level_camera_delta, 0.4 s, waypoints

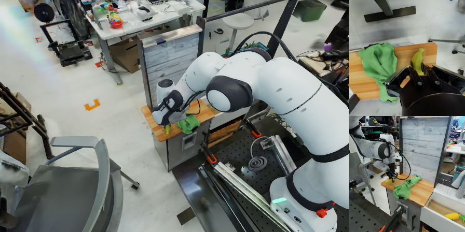R -43 931 643, 0 100 0, -92 0 -40, 25. Camera 960, 0 79 61, 100 0 0

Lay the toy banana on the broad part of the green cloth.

R563451557500500500475
